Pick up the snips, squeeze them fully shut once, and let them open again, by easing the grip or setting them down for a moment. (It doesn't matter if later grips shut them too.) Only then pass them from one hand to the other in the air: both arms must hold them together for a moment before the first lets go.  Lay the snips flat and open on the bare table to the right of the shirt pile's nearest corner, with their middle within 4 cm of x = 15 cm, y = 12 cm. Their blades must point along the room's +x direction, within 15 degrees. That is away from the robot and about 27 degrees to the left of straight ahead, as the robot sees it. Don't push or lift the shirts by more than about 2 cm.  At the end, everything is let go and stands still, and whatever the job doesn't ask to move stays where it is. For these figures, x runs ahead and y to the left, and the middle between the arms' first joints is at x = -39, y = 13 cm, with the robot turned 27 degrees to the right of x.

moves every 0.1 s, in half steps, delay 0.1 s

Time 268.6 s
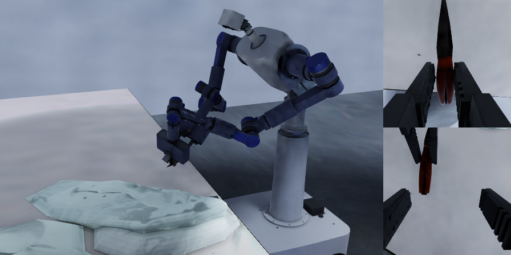C520 R485677671446577466421466551057e534659774 L481690654498590543421472555014e562652644

R492472580500500500510 L563524429483512477490e503504452
R483480579500500500507 L563532429481512478490e507506452
R483490562 L557544434484512481490
R486498544 L551554442487510482490
R492500521 L533550463493504489490
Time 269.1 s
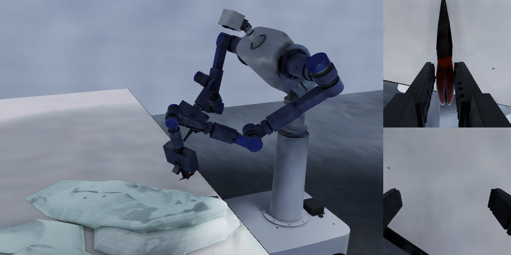C520 R482671690445577466421466551070e532665784 L497700635521594526426498567014e563654634

R498502506 L515540482
L507522494
L503506499
hold
hold
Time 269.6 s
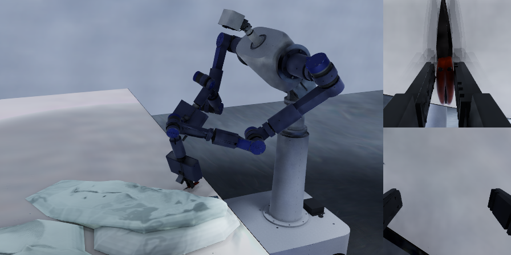C520 R482671691445577466421466551070e532665786 L499705633523594526426500567014e565656632

L500504500
L500506500
L500506500499502502490
L500506500
L500508500
L500506500
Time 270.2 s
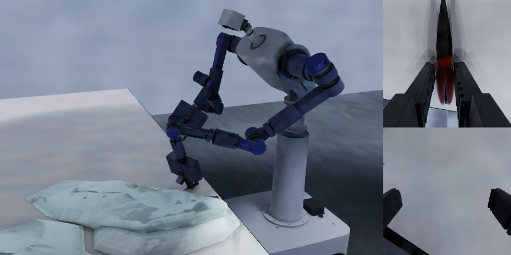C520 R482671691445577466421466551070e532665786 L499707633523594525427499568014e566656633

L500506500
L500508500
L500500500
L500500500
L500500500
L500498500
L503498499
L502498501
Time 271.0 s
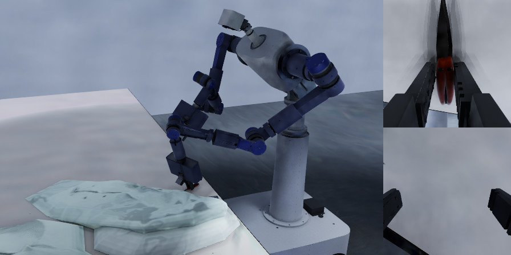C520 R482671691445577466421466551070e532665786 L499707633523594525427499568014e566656632

hold
L500500500500500500517
L500500500500500500517
L500500500500500500511
hold
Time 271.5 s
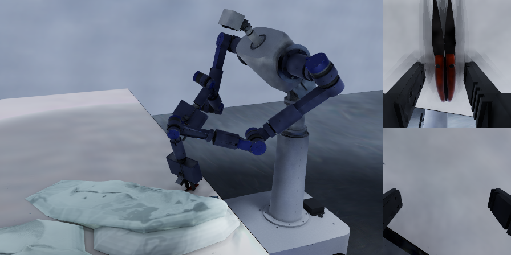C520 R482671691445577466421466551070e532665786 L499707633522594525427499568030e566656632

hold
hold
L498484499500500500512
L499468497500500500512
L494448493500500500514
L489432489500500500509
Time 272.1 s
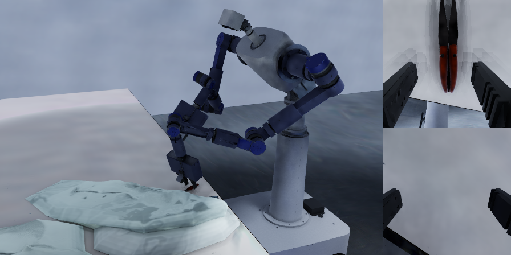C520 R482671691445577466421466551070e532665786 L499703632523594525427500568044e565655632

L482428485500500500512
L481428482500500500509
L485442484499500502505
L488458487
L493480495e492488482
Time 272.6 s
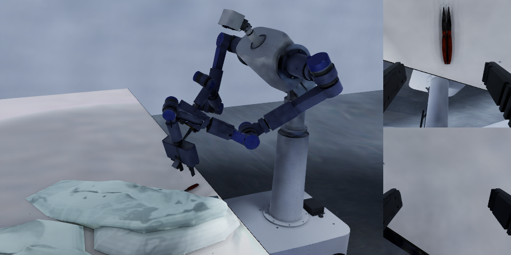C520 R482671691445577466421466551070e532665786 L496685629523594525427499569059e558648629

L496494499e499496485
hold
hold
hold
hold
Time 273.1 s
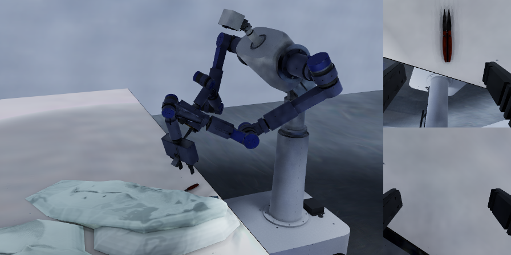C520 R482671691445577466421466551070e532665786 L495684628522594525427500568059e558647627

hold
hold
hold
hold
hold
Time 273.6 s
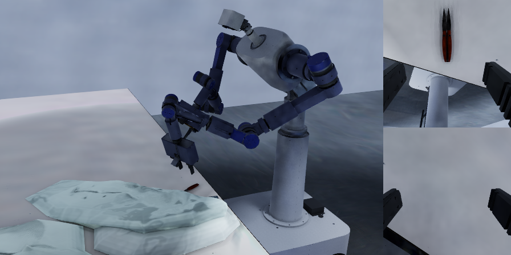C520 R482671691445577466421466551070e532665786 L495684628522594525427499568059e558647627

hold
hold
hold
hold
hold
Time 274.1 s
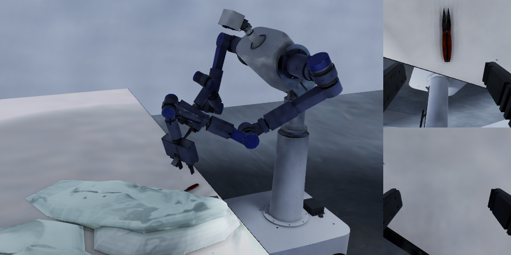C520 R482671691445577466421466551070e532665786 L495684628522594525427499568059e558647627

done
